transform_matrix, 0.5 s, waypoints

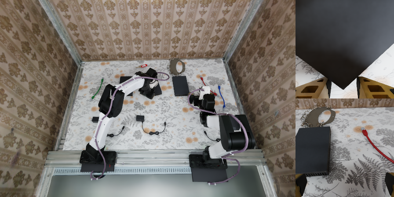R 387 -286 97, 91 1 -41, 2 -100 1, 93. L 413 38 24, 14 -11 -98, -50 -87 2, 31. Camera -161 -9 975, 50 5 -86, 4 -100 -3
right matrix: 0.409 0.016 0.912 0.387 0.019 -1.000 0.009 -0.286 0.912 0.014 -0.409 0.097; gripper: 0.093
left matrix: 0.854 -0.500 0.142 0.413 -0.489 -0.866 -0.106 0.038 0.176 0.021 -0.984 0.024; gripper: 0.031

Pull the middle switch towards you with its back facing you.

left matrix: 0.936 -0.216 0.279 0.435 -0.190 -0.975 -0.116 -0.026 0.297 0.055 -0.953 0.032; gripper: 0.030
